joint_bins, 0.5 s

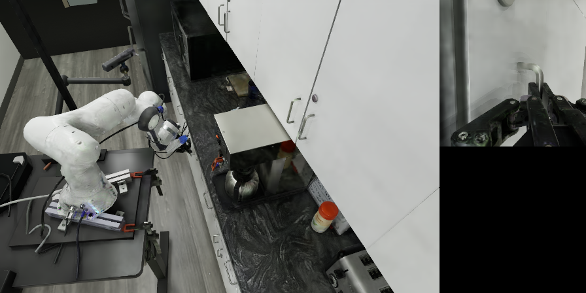R joints 58 96 8 -61 -87 143 34, 335 527 -128, 56 -4 -83, -82 -19 -54, 9. Camera 438 -577 1162, 5 66 -75, 100 -8 0

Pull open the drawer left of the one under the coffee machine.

141 111 130 92 122 126 157 0
